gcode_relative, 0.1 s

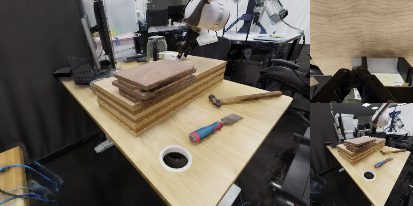R 782 -154 148, 50 1 -87, -2 100 0, 53. Camera 164 513 357, 70 -51 -50, -61 -79 -4

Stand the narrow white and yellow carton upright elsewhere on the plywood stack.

G91 G1 X0.1 Y0.0 Z-0.5 A0.0 B0.0 C0.0 S52.0
